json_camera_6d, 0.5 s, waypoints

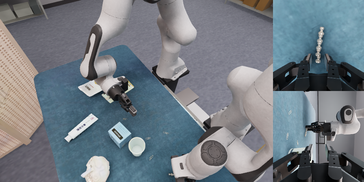R -17 99 749, 66 67 -35, 7 -51 -86, 29. L 216 372 690, 0 61 79, -9 -79 61, 29. Camera 795, 0 -61 -79
{"right": {"position": [-0.017, 0.099, 0.749], "rotation": [0.752, -0.539, 0.379, 0.067, -0.509, -0.858], "gripper": 0.029}, "left": {"position": [0.216, 0.372, 0.690], "rotation": [-0.996, 0.074, -0.058, -0.095, -0.789, 0.608], "gripper": 0.029}}

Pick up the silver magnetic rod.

{"right": {"position": [-0.017, 0.099, 0.749], "rotation": [0.753, -0.540, 0.377, 0.066, -0.509, -0.858], "gripper": 0.029}, "left": {"position": [0.216, 0.372, 0.690], "rotation": [-0.996, 0.074, -0.058, -0.095, -0.789, 0.608], "gripper": 0.000}}
